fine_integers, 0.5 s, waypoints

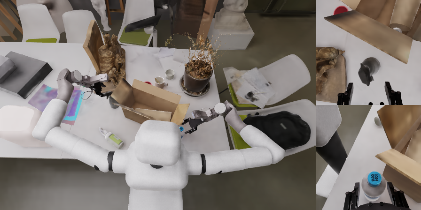R 264 -178 208, -24 75 -62, 96 30 -2, 55. L 503 384 261, 24 -39 -89, -97 -16 -19, 63. Camera -140 2 1215, 49 0 -87, 3 -100 1
26436,-17769,20752,-13840,-18622,-6570,5528,50327,38353,26140,21886,-19365,6848,6323

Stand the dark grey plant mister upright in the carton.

26446,-17772,20760,-13826,-18627,-6554,5636,52313,38469,21979,22189,-18307,6429,6382
